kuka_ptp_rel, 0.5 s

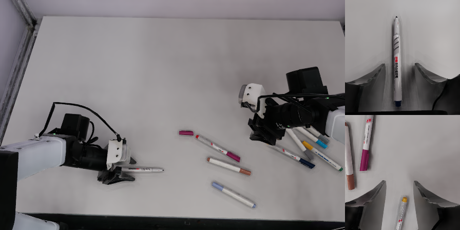R joints 12 88 54 -32 -31 -52, 303 -171 83, 23 59 -78, 95 -32 4, 37. L joints -5 90 29 -22 61 80, 203 159 21, 0 -88 -47, -100 -1 2, 38. Camera -21 40 780, 46 1 -89, 3 -100 0

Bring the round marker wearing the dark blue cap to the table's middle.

R: PTP_REL {A1 -6.74, A2 -1.91, A3 0.99, A4 -8.98, A5 8.59, A6 -1.83}
R: GRIP(37.0)
L: PTP_REL {A1 -0.16, A2 -2.72, A3 1.61, A4 -4.15, A5 -0.03, A6 -0.35}
L: GRIP(37.6)
